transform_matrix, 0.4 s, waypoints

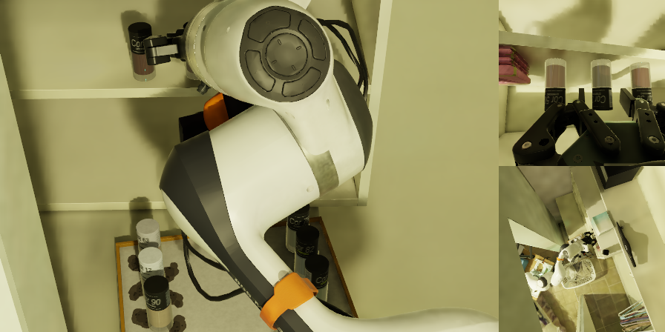R 792 -420 1051, 81 -38 -44, 43 90 1, 51. Camera 169 65 1504, 57 -52 -63, -68 -74 -1
matrix: -0.395 0.434 0.809 0.792 0.203 0.901 -0.384 -0.420 -0.896 0.013 -0.444 1.051; gripper: 0.051

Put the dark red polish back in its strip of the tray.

matrix: -0.385 0.434 0.814 0.796 0.182 0.901 -0.394 -0.422 -0.905 -0.004 -0.426 1.053; gripper: 0.000
